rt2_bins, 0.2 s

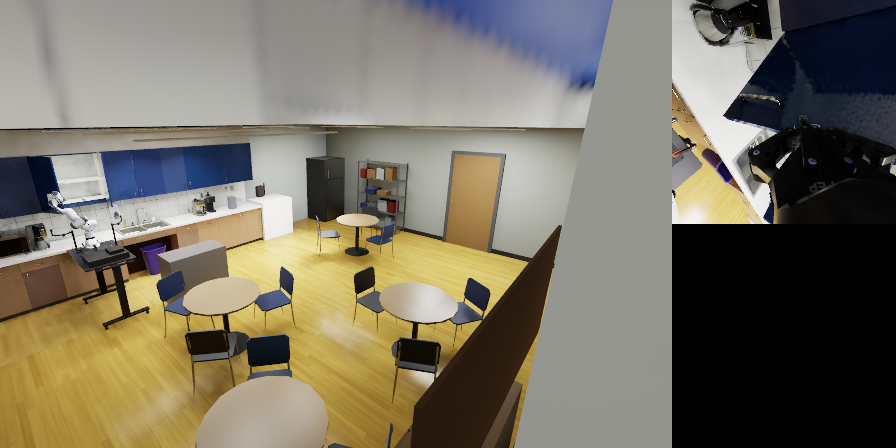R 219 218 779, 86 -17 -48, 47 -9 88, 0. Camera -5856 957 1906, 64 -71 -30, -74 -67 0

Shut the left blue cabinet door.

0 139 109 128 127 129 123 254
